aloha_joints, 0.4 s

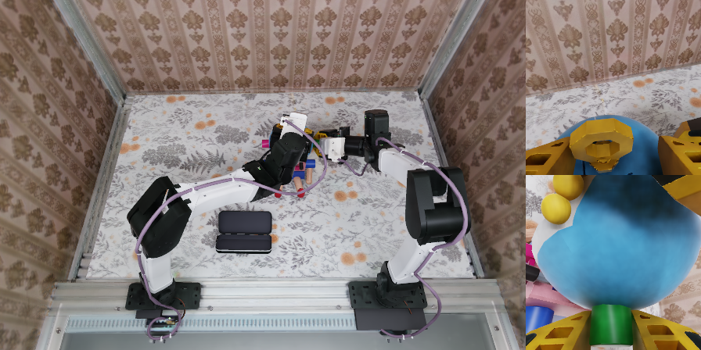R joints 4 100 58 3 -56 -84, 407 -134 154, 36 86 -37, 71 0 70, 24. L joints -54 107 75 13 -37 -10, 400 -63 231, 93 -25 -27, -26 -96 -1, 52. Camera -154 6 958, 49 2 -87, 0 -100 -3
[-0.943, 1.860, 1.315, 0.226, -0.652, -0.172, 0.56, 0.072, 1.750, 1.013, 0.050, -0.972, -1.458, 0.25]

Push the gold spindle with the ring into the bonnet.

[-0.956, 1.866, 1.346, 0.212, -0.754, -0.203, 0.55, 0.078, 1.748, 1.012, 0.053, -0.971, -1.457, 0.00]
